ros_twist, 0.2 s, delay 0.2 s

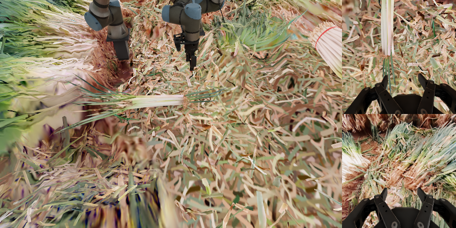R 374 -342 623, 49 -1 -87, -1 -100 0, 87. L -464 -183 222, 0 1 -100, 100 9 0, 88. Camera -1323 -6 873, 62 -4 -79, -9 -100 -2

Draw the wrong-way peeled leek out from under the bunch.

right_twist: {linear: {x: 0.000, y: 0.000, z: 0.000}, angular: {x: 0.00, y: 0.00, z: 0.00}}
right_gripper: {position: 0.087}
left_twist: {linear: {x: -0.275, y: -0.021, z: -0.351}, angular: {x: 0.00, y: 0.00, z: 0.00}}
left_gripper: {position: 0.088}
